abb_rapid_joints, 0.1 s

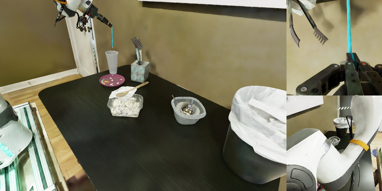R joints 24 44 33 -76 -84 116 97, 678 489 363, 79 -21 -58, 22 97 -5, 5. Camera 137 -496 519, 56 61 -56, 76 -65 5
MoveAbsJ [23.8,44.0,32.8,-76.4,-83.9,116.0,96.6], vmax, fine, tool0;
g_MoveTo 5.4;

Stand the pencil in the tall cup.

MoveAbsJ [24.0,44.6,32.4,-77.2,-84.7,116.5,98.4], vmax, fine, tool0;
g_MoveTo 0.2;
